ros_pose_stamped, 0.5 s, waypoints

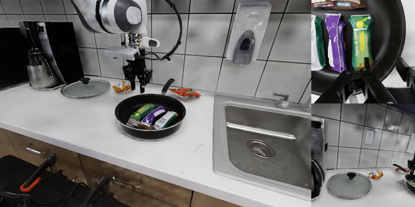R 546 -62 112, -1 0 -100, 25 97 0, 46. Camera 9 -335 362, 83 30 -47, 34 -94 1
pose: {position: {x: 0.5463, y: -0.0618, z: 0.1119}, orientation: {x: -0.125, y: -0.992, z: 0.002, w: 0.003}}
gripper: {position: 0.0464}

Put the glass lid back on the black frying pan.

pose: {position: {x: 0.6061, y: 0.1390, z: 0.1176}, orientation: {x: -0.124, y: -0.992, z: 0.001, w: 0.003}}
gripper: {position: 0.0459}
